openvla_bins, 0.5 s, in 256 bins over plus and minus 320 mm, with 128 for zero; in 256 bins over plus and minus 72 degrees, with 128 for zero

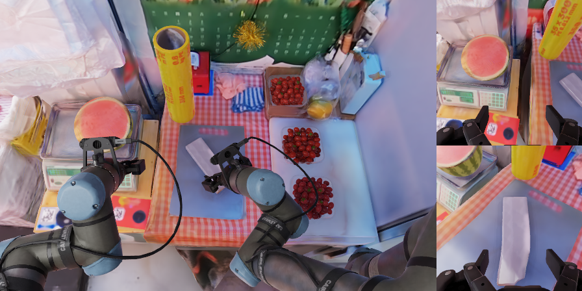R 0 77 960, -35 -7 93, 81 -52 27, 87. L -267 46 840, -7 -17 98, 100 -8 6, 84. Camera 1147, 3 -43 -90

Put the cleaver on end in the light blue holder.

127 129 133 128 128 128 254 128 128 128 128 128 128 247
